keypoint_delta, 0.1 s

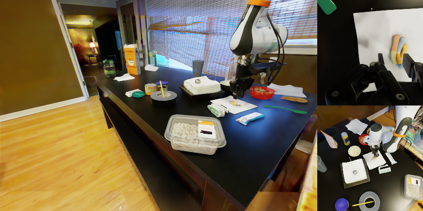R 414 282 632, 1 100 0, -95 1 -31, 35. Camera 330, -2 45 89, 100 5 0

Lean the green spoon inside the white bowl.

R544476476497501511496500490
